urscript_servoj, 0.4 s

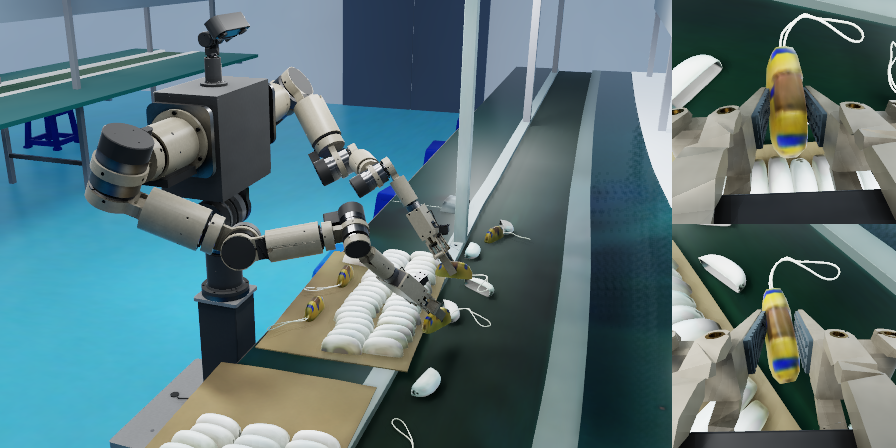R joints 156 -106 74 33 33 -60 141, 633 -144 78, 43 58 -69, 83 -56 4, 24. L joints -131 -113 149 -52 6 68 -71, 623 93 91, 61 -13 -79, 4 -98 19, 27. Camera 948 -1674 861, -32 88 -34, 94 34 0
servoj([2.7261, -1.8556, 1.2971, 0.5703, 0.5797, -1.0527, 2.4601]) # right
rq_move(175) # right
servoj([-2.2850, -1.9746, 2.5962, -0.9119, 0.1006, 1.1792, -1.2423]) # left
rq_move(164) # left

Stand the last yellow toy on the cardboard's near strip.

rq_move(255) # right
servoj([-2.2988, -1.9068, 2.6132, -1.2017, -0.1006, 1.2006, -0.8754]) # left
rq_move(255) # left
